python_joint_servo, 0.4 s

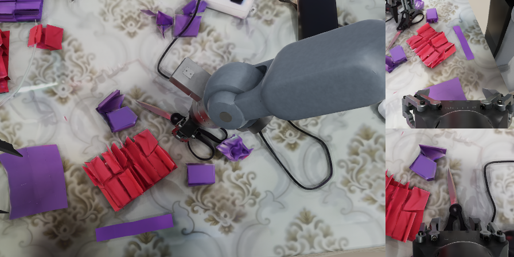R joints 44 69 -105 106 121 -22 24, 435 3 24, 22 26 -94, 76 -65 0, 53. L joints -71 -4 115 -104 -28 -3 75, 315 309 126, -11 -49 -86, -98 22 0, 99. Camera 107 19 925, 33 -4 -94, -11 -99 0
right.servo_j([0.761, 1.198, -1.828, 1.848, 2.112, -0.382, 0.412])
right.gripper.move(0.053)
left.servo_j([-1.242, -0.063, 2.007, -1.823, -0.497, -0.054, 1.304])
left.gripper.move(0.099)

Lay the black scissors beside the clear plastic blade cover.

right.servo_j([0.759, 1.222, -1.850, 1.830, 2.116, -0.360, 0.399])
right.gripper.move(0.054)
left.gripper.move(0.100)
